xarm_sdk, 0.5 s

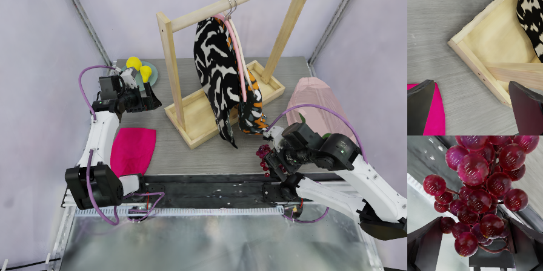R 52 -223 179, 24 36 -90, 70 -70 -10, 72. L 321 256 198, 70 -40 -59, -17 -90 41, 86. Camera -193 33 902, 46 1 -89, 0 -100 -1
right.set_servo_cartesian([51.8, -223.1, 179.2, -173.7, -24.9, 42.2])
right.set_gripper_position(708)
left.set_servo_cartesian([320.6, 256.1, 198.5, 145.6, -44.1, 14.7])
left.set_gripper_position(847)

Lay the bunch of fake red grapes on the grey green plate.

right.set_servo_cartesian([57.8, -175.4, 185.5, -173.2, -36.6, 53.2])
right.set_gripper_position(305)
left.set_servo_cartesian([260.2, 229.0, 205.1, 142.0, -36.7, 9.8])
left.set_gripper_position(850)
